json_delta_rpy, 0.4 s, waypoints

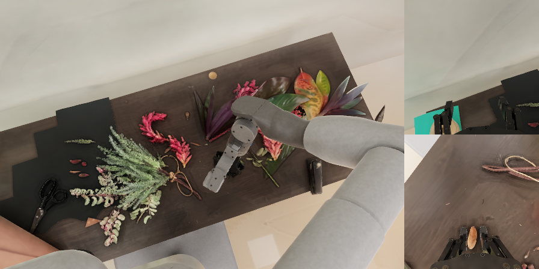R 255 -247 19, -23 26 -94, 73 69 1, 21. L 475 338 249, 81 -19 -56, -25 -97 -3, 72. Camera 115 -140 1018, 26 -8 -96, -28 -96 0

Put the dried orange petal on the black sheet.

{"right": {"position": {"x": -1.1, "y": -0.8, "z": -5.1}, "rotation": {"roll": 0.0, "pitch": 0.2, "yaw": 0.1}, "grip": 0.26}}
